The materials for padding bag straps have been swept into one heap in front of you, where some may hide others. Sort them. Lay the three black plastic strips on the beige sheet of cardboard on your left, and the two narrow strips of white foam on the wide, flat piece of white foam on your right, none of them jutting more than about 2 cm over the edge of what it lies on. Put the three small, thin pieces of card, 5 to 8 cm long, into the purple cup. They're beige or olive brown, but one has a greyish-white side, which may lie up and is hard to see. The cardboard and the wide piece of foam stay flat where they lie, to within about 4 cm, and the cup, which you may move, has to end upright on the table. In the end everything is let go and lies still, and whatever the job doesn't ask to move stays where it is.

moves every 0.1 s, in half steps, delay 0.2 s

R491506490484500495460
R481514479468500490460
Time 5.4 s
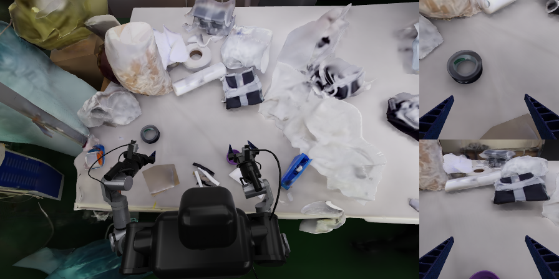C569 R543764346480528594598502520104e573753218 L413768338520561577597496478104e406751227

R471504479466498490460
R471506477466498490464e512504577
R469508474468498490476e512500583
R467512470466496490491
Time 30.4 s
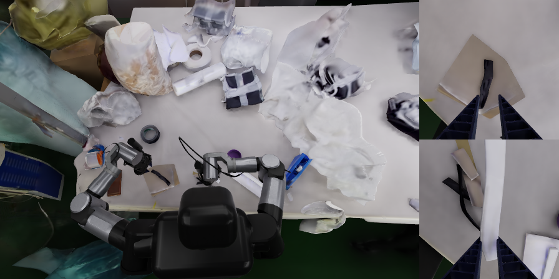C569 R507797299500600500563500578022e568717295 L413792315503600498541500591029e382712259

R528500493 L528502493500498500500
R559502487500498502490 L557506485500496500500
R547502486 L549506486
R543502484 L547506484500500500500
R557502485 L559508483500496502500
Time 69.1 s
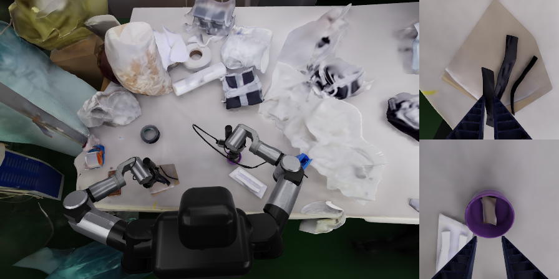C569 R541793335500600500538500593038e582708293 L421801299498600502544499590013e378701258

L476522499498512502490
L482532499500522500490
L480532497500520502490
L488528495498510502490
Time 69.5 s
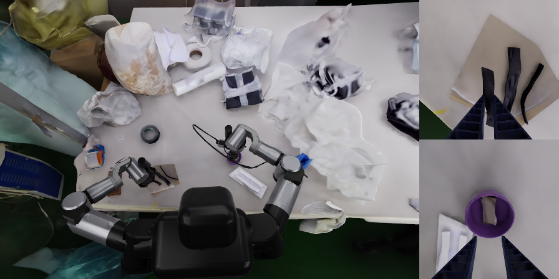C569 R541793335500600500538500593038e582708293 L415805300498600502555500584013e378701256

L498526498
L500522498
L500518496
L500516496e500516494
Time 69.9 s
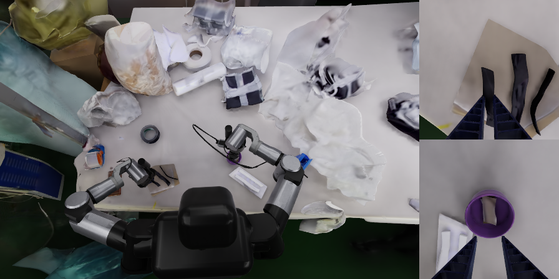C569 R541793335500600500538500593038e582708293 L413810300497600502560500580013e378704257

L500514498e500516494
L500514500
L500514500
L500510498
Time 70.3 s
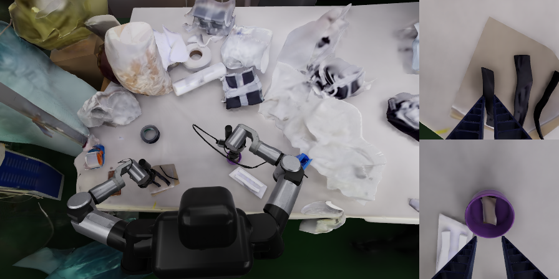C569 R541793335500600500538500593038e582708293 L412813299497600502560501580013e379707256

L500504496
hold
hold
hold
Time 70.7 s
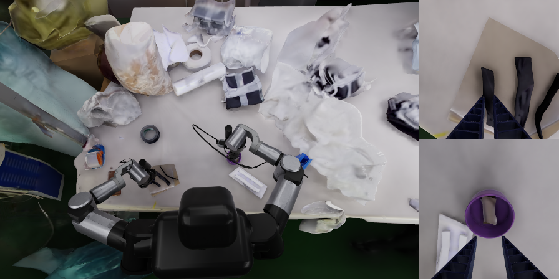C569 R541793335500600500538500593038e582708293 L412814299497600502560501580013e379707256

hold
L500500498500500500514
L500498500500500500512
L500456500500500500508
L500414500
L502394510
L504396506
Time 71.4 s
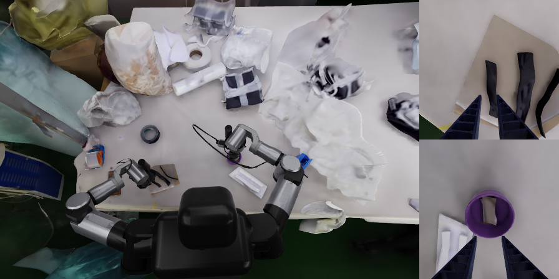C569 R541793335500600500538500593038e582708293 L412806298497600501560501580024e378703255

L502440506
L502482506
hold
hold
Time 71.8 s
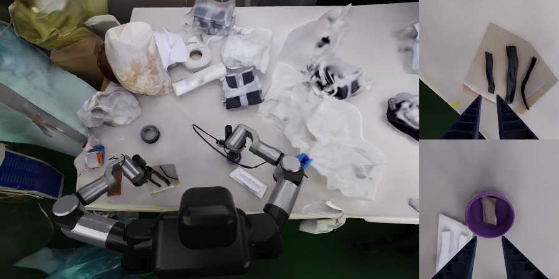C569 R541793335500600500538500593038e582708293 L412793299497600501560501580024e376694254

hold
hold
hold
hold
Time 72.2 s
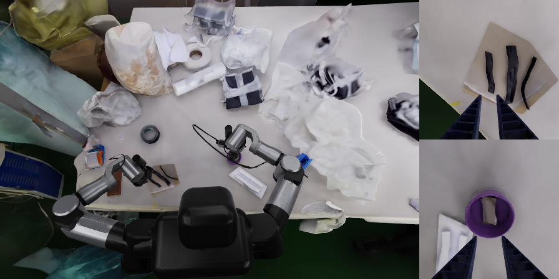C569 R541793335500600500538500593038e582708293 L413793299497600501560501580024e376694254

hold
hold
hold
hold
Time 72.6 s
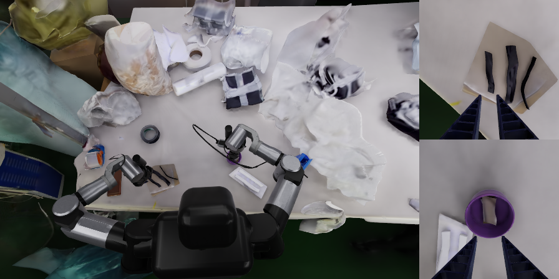C569 R541793335500600500538500593038e582708293 L413793299497600502560501580024e376694254

hold
hold
hold
hold
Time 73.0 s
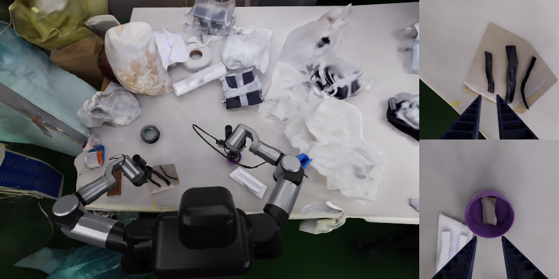C569 R541793335500600500538500593038e582708293 L413793299497600502560501580024e376694254

done
